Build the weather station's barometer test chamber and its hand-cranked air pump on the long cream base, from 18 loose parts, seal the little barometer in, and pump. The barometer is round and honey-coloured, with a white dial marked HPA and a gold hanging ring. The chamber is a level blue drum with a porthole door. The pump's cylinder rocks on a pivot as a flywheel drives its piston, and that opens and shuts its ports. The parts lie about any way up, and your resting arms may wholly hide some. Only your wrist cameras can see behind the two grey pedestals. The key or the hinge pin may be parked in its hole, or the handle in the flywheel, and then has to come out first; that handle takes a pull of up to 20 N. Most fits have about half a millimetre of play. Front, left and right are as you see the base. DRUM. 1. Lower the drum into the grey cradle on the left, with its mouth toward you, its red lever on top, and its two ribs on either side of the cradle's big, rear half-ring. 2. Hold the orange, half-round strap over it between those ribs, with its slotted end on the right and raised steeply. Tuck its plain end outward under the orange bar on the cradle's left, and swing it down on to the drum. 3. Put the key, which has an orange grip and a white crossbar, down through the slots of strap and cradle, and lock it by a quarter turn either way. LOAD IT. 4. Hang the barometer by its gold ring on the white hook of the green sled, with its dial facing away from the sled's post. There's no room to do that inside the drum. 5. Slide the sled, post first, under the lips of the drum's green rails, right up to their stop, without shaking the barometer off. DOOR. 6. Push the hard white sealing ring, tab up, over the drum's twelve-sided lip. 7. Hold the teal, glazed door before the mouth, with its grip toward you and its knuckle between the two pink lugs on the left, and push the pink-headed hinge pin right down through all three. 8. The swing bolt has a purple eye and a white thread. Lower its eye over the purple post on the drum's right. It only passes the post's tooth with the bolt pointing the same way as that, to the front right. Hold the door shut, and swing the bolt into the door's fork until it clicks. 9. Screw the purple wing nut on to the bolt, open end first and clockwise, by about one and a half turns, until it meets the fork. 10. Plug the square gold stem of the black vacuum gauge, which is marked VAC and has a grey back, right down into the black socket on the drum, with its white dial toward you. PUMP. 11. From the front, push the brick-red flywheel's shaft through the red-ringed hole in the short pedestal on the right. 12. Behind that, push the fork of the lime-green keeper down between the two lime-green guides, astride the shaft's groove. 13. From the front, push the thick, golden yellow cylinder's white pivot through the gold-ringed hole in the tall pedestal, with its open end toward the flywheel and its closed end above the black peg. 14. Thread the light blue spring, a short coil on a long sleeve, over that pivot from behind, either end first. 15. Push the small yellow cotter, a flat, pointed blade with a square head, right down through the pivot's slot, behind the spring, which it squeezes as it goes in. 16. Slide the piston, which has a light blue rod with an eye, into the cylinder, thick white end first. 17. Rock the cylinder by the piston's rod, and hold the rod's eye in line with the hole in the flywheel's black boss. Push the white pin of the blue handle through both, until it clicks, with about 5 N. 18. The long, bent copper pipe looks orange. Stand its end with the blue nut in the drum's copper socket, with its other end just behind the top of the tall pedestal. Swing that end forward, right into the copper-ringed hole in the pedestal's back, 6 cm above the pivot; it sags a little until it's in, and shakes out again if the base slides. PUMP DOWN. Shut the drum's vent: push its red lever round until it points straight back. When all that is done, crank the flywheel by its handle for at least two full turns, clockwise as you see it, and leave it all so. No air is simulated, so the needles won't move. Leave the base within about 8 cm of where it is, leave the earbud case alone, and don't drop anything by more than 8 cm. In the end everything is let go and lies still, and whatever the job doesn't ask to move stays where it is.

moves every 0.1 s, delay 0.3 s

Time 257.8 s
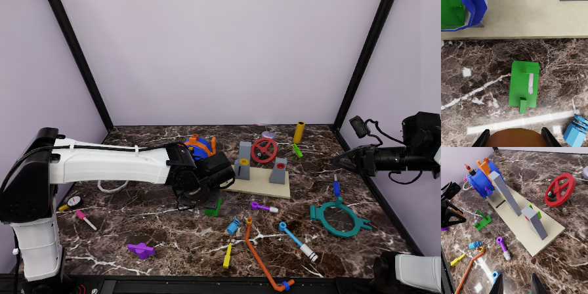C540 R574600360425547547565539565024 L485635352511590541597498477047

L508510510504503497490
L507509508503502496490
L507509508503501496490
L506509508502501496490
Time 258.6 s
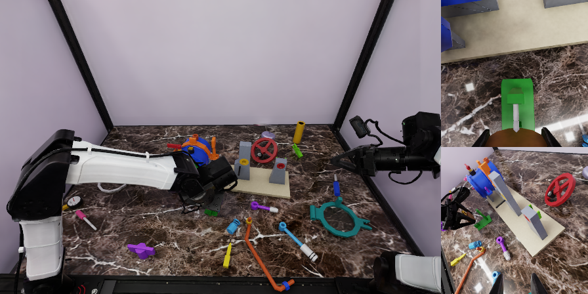C540 R574600360425547547565539565024 L487641356513588545595501469047

L504501504501500496490
L504500504501500496490
L504500504501500496490
L503500503501500497490
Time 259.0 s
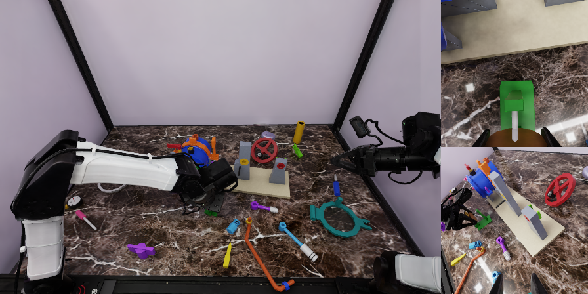C540 R574600360425547547565539565024 L487643357513588545595502469047

L503498502
L503497501
L502498500
L501498499
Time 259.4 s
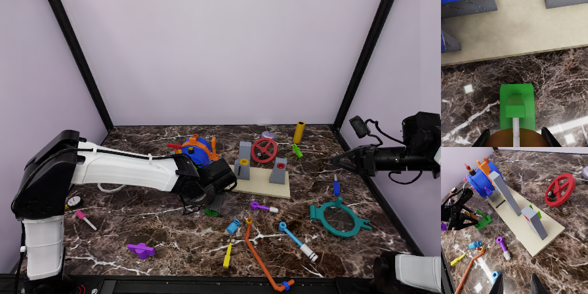C540 R574600360425547547565539565024 L488643358515587546595500469047

hold
hold
hold
hold
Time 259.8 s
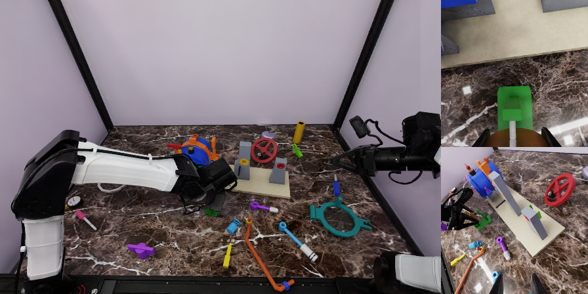C540 R574600360425547547565539565024 L488643358516587546595499469047

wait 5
L501500500500500499490
L503501502500500498490
L503503503
L504503504
L503505505
L502506505
L502508504
L502509504
L502507504
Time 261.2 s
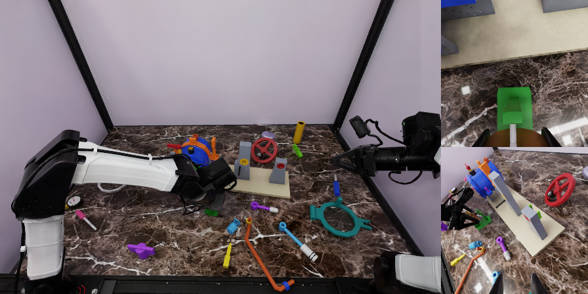C540 R574600360425547547565539565024 L488644359517587546595498469047

L502507503
L503506503
L503505502
L503505502
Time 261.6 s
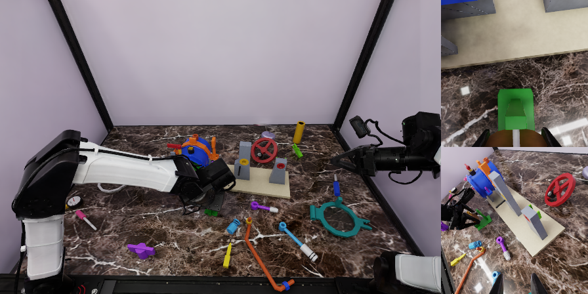C540 R574600360425547547565539565024 L488645359517587547595498469047

L503505502
L502505502
L501505501
L501505501
L500505500
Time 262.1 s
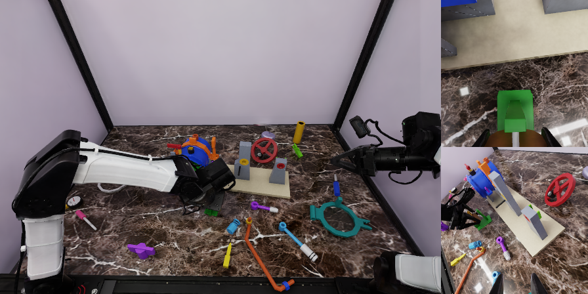C540 R574600360425547547565539565024 L489645360518587547595497469047

L500503500
hold
hold
hold
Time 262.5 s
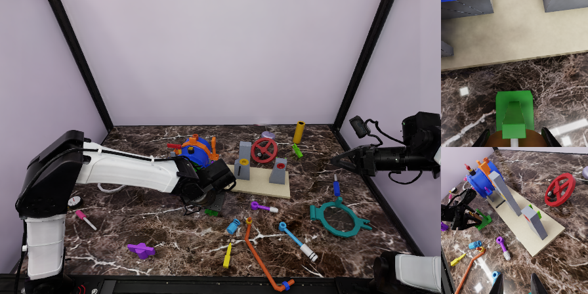C540 R574600360425547547565539565024 L489646360517587546595498469047

L501499501
L501498502500498500490
L501498502
L501498502
L501497502
L502496502
L502495502
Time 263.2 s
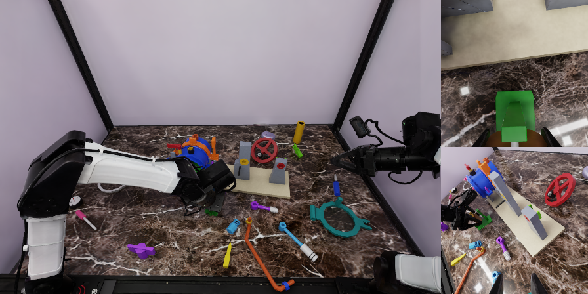C540 R574600360425547547565539565024 L489647360517587546595498469047

L501496502
L500497501
hold
hold
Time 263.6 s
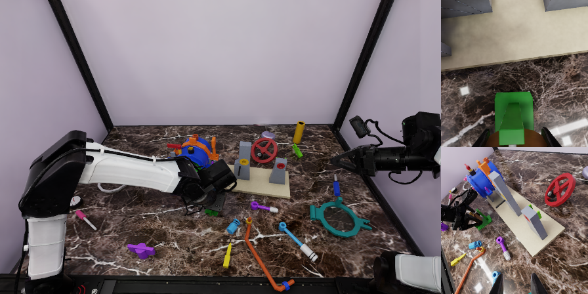C540 R574600360425547547565539565024 L490646360517587546595497469047

hold
hold
hold
L500500503
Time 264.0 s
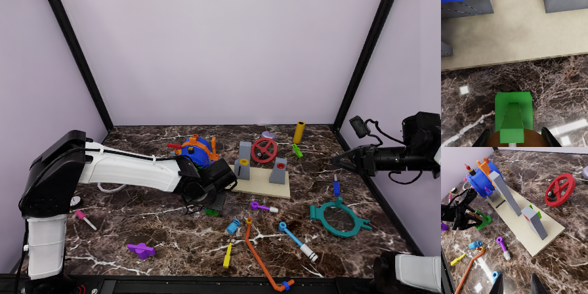C540 R574600360425547547565539565024 L489646360517587546595497470047

L501500505
L501501506
L501501507
L500501504
L501500503
hold
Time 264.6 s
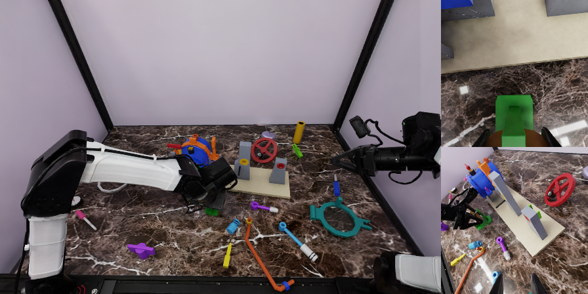C540 R574600360425547547565539565024 L489646361516587546596497471047

hold
hold
hold
hold
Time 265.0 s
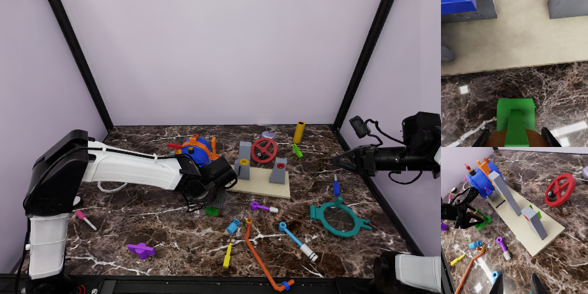C540 R574600360425547547565539565024 L489646362516587546596497472047

L501502502
L502502504
L502503505
L503502506
L503502504
L504502502
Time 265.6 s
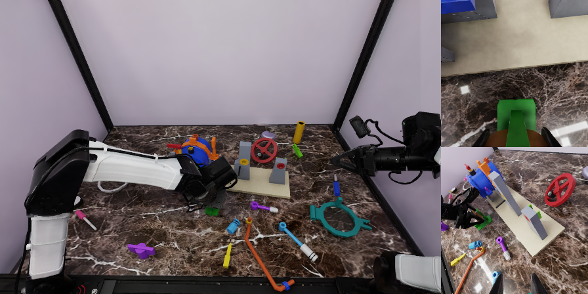C540 R574600360425547547565539565024 L489647363515587546596498471047

L504501501
L504501501
L504501500
L504501500
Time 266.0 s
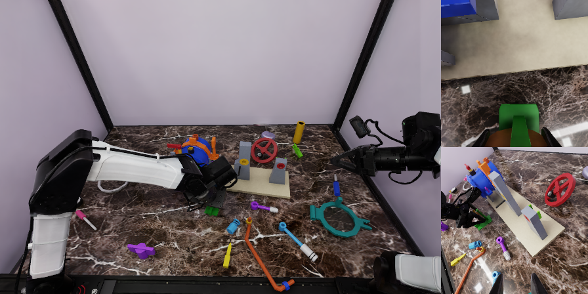C540 R574600360425547547565539565024 L489648363515587546596499471047

L503500500
L502500500
hold
hold
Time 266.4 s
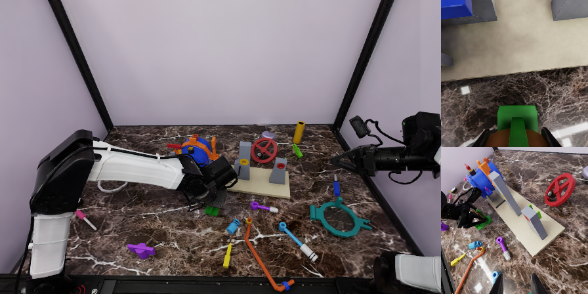C540 R574600360425547547565539565024 L490648364516587547596498471047

hold
hold
L499501498
L499501498
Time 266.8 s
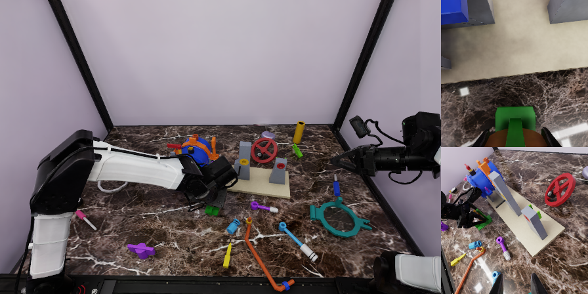C540 R574600360425547547565539565024 L490647364517587547596498471047

L499501498
L499501498
hold
L500501499
L500500500
L500500500500500500526
L500500500500500500526
L500500500500500500524
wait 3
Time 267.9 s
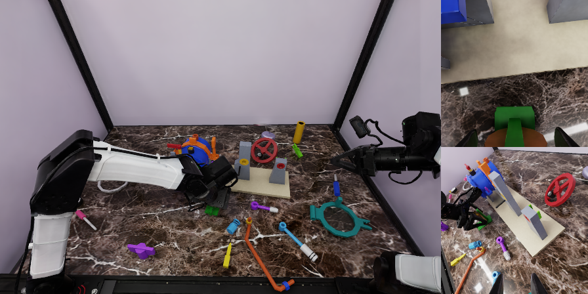C540 R574600360425547547565539565024 L490647364517587547596497471071

hold
L497495495500500501500
L494490490499500503500
L494484487499500502500
L495478486
L497470486501500499500
L500464485502500497500
L502467489502499496500
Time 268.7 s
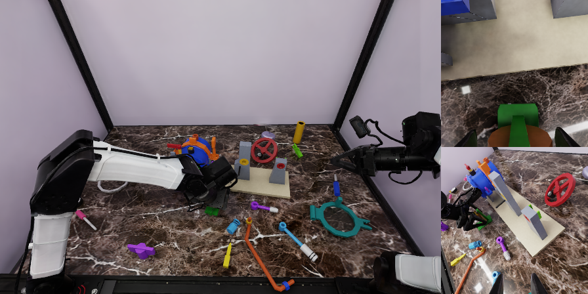C540 R574600360425547547565539565024 L488648363514588545596500470072

L501474492502499497500
L499482495
L499486496
L500485497
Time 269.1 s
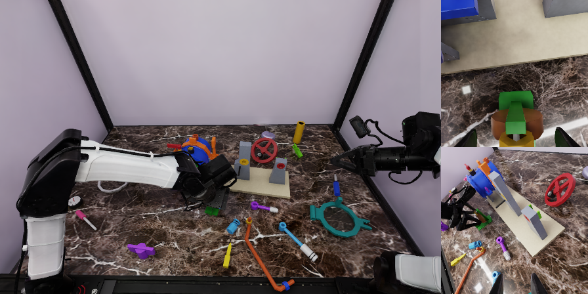C540 R574600360425547547565539565024 L489642360516587546595499469072

L500485497
L501486497
L502487499502498498500
L502490501
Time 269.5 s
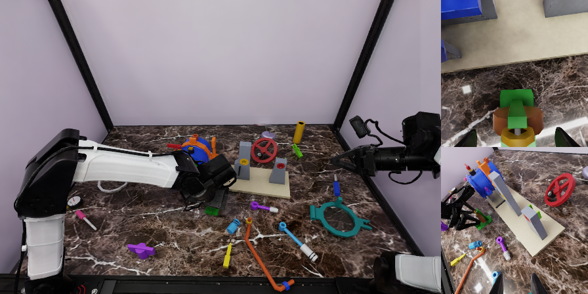C540 R574600360425547547565539565024 L488642360516588545595499469072

L501495503
L499499503
L499501502
hold
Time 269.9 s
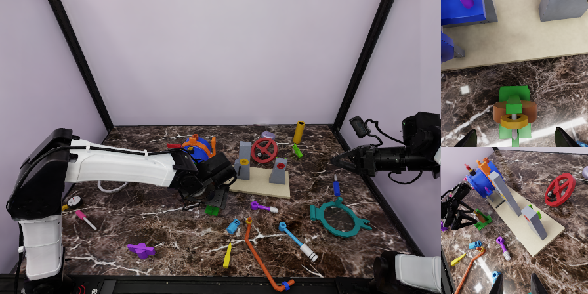C540 R574600360425547547565539565024 L489639359517587547596497471072

hold
L502500494507501499463
L503499488515501499463
L503501480522501497476
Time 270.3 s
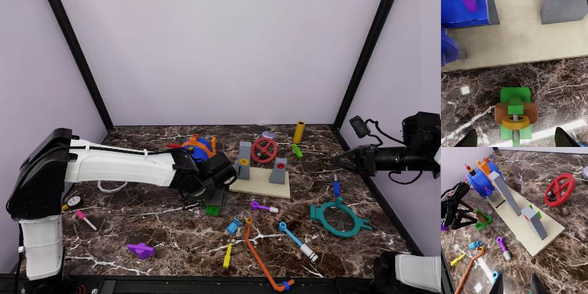C540 R574600360425547547565539565024 L489639359516587547596498471072

L502504476525501495500
L499509480525499493500
L497511487524497491500
L497510492521496490500
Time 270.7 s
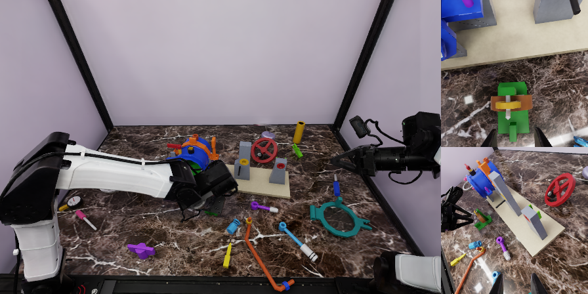C540 R574600360425547547565539565024 L489640351519577561594503467035

L498506498516496491500
L498503499513496491500
L496504499510497492500
L492508496509498495500
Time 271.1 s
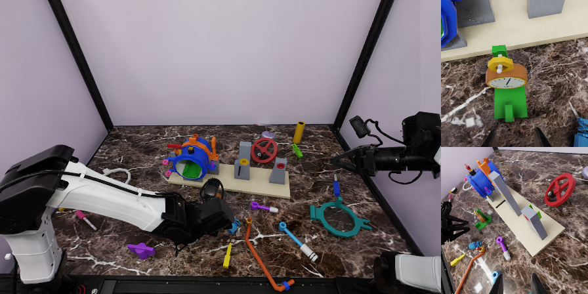C540 R574600360425547547565539565024 L488643347522565572594505467035

L491510494507498496500
L492508494507498496500
L492508495506498496500
L490510494506499497500
